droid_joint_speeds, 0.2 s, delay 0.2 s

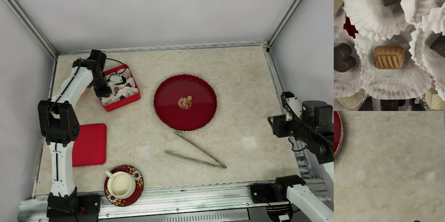R joints 5 50 51 -52 -1 0, 245 -377 207, 62 6 -78, 9 -100 -1, 43. L joints -12 141 122 -64 0 60, 494 297 33, 11 -2 -99, -94 -31 -10, 39. Camera -10 37 927, 40 -2 -92, -6 -100 0

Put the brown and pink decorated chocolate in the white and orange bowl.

[0.00, 0.00, 0.00, 0.00, 0.00, 0.00, 0.52, 0.00, -0.03, 0.53, -0.50, -0.03, 0.02, 0.59]
